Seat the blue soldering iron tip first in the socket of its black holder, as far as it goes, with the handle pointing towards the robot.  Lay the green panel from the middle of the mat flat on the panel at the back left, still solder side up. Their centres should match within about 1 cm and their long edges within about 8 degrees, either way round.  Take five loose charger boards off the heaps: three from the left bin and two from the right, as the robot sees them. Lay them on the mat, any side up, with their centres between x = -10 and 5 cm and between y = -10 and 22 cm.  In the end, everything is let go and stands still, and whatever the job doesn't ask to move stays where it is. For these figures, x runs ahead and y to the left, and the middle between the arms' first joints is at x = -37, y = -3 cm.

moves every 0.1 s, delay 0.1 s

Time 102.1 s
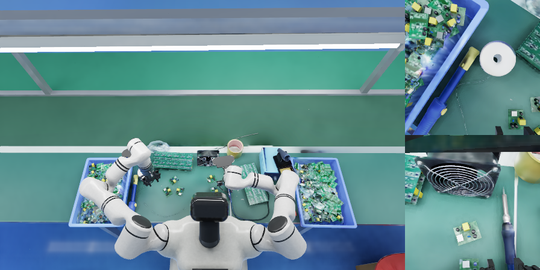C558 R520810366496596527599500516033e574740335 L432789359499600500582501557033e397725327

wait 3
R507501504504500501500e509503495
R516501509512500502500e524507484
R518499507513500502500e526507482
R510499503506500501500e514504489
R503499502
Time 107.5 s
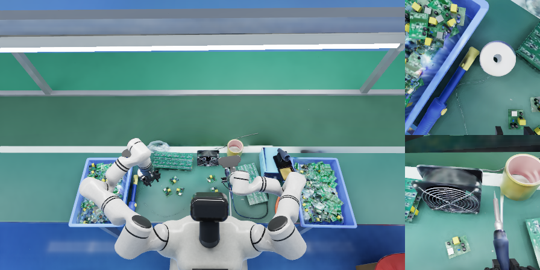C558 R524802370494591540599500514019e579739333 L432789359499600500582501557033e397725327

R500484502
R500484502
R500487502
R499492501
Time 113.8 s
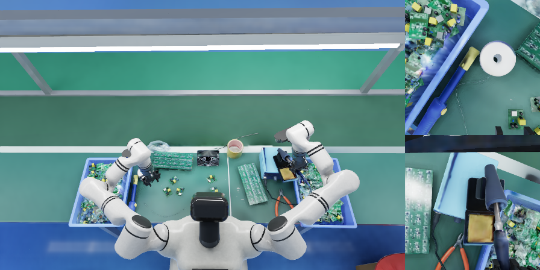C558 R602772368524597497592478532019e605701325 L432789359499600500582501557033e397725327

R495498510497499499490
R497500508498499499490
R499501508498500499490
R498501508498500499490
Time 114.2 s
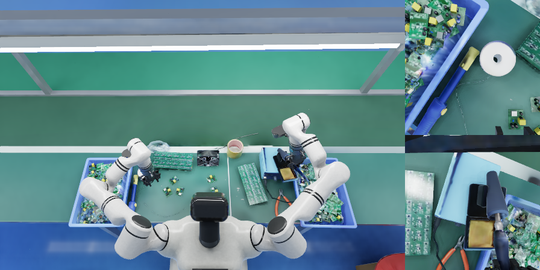C558 R600772372525597492592479534019e599700331 L432789359499600500582501557033e397725327

R497502507
R498502507e492495506
R499502507499500499490e492494506
R498501507
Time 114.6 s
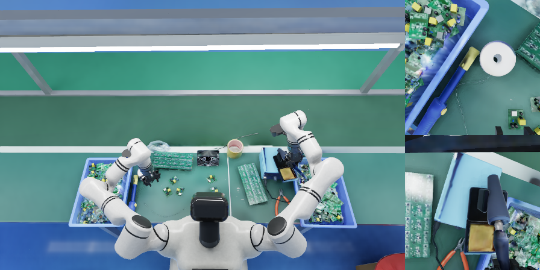C558 R600773374526596490592479534019e596700334 L432789359499600500582501557033e397725327

R497502507
R498502505
R499502505
R499502505
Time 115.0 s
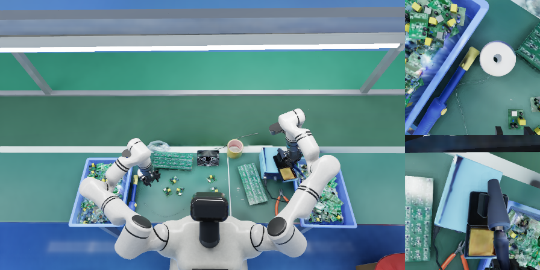C558 R599774376525596489592479534019e594700336 L432789359499600500582501557033e397725327

R499502505
R499502505
R500501504
R500501504
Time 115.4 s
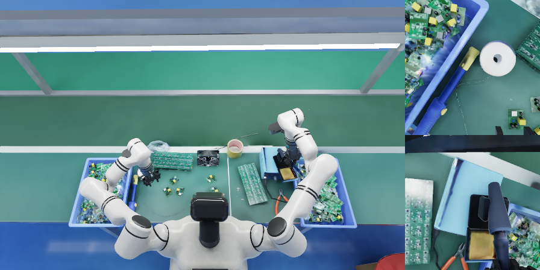C558 R599775377525596489592479534019e592700337 L432789359499600500582501557033e397725327

R500501505
R499501505
R499502505
R499502505
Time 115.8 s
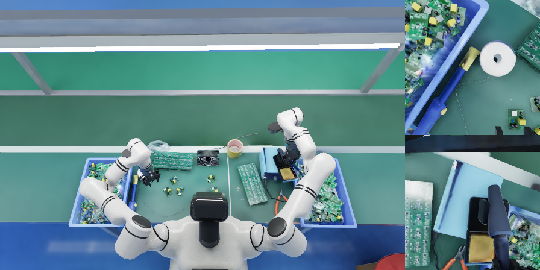C558 R599776379525596489592479534019e591700338 L432789359499600500582501557033e397725327

R500501504
R500500502
hold
hold
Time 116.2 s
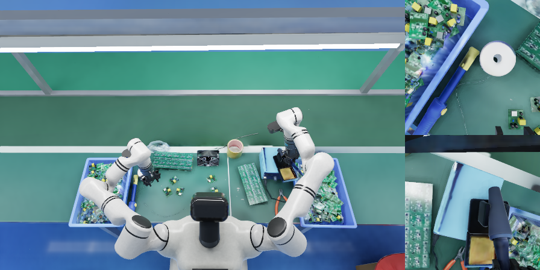C558 R599776379526596489592479534019e590701338 L432789359499600500582501557033e397725327

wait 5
R500500501500500500525
R500500501500500500525
R500500500500500500520
hold
hold
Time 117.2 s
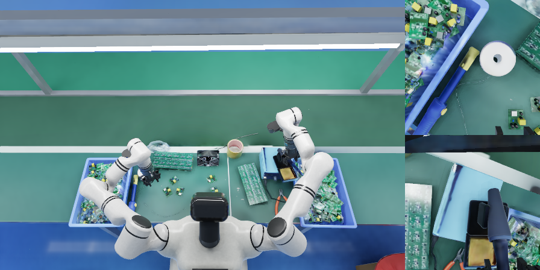C558 R599776380526596490592479534042e590701339 L432789359499600500582501557033e397725327

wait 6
R498494501
R497489501
R496488503
R496488503
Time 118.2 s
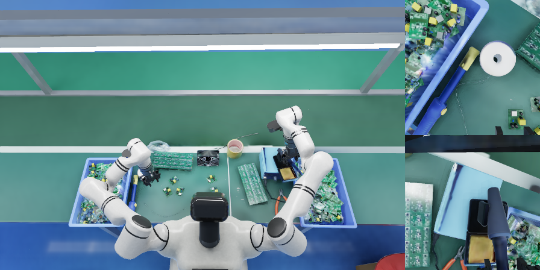C558 R598774380526596489592479534042e589699339 L432789359499600500582501557033e397725327

R495486503
R495484503
R495484503
R496486503
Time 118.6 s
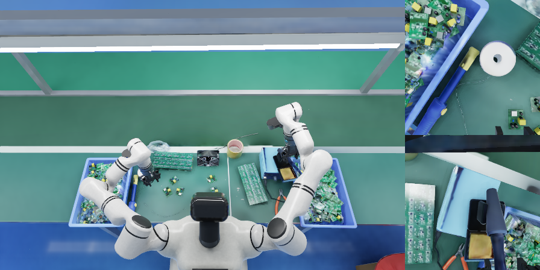C558 R597769380526596489592479534042e587697340 L432789359499600500582501557033e397725327

R495486503
R495485503
R495485504
R495485504
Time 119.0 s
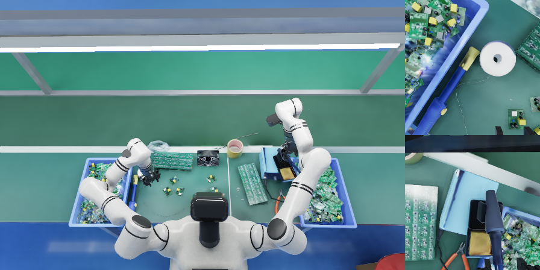C558 R595764381526596489592479534042e585694340 L432789359499600500582501557033e397725327

R496484503
R497487502e493487500
R499493502e496491499
R498497503
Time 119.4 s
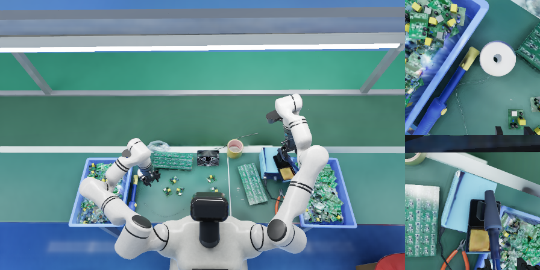C558 R594759381526596489592479534042e583690341 L432789359499600500582501557033e397725327

R499499502
R499499502
R499499502
R499499502
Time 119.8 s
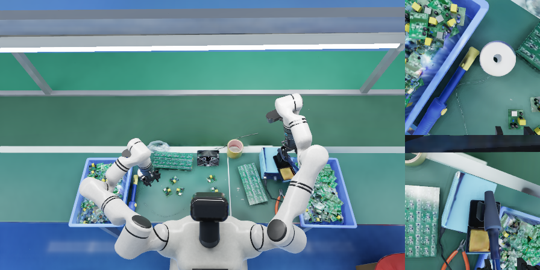C558 R594759381526596489592479534042e583690341 L432789359499600500582501557033e397725327

hold
hold
hold
hold
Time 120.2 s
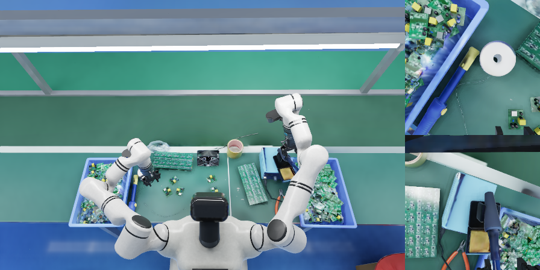C558 R594758382526596489592479534042e582690341 L432789359499600500582501557033e397725327

hold
hold
hold
hold
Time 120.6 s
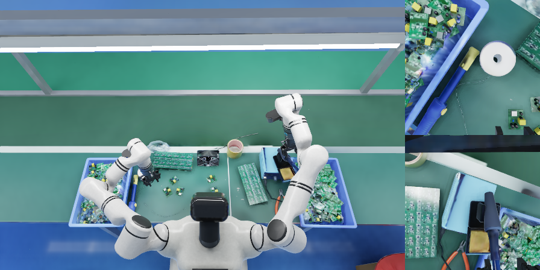C558 R594758382526596490592479534042e582690341 L432789359499600500582501557033e397725327

done
